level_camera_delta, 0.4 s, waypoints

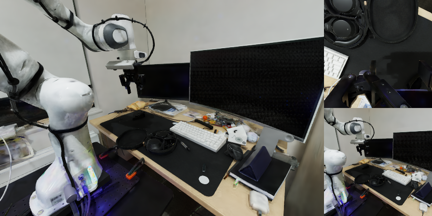R -153 158 701, 3 99 14, -94 -2 34, 63. Camera 444, -1 34 94, 100 4 0

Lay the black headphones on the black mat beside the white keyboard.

R631601479489457499460
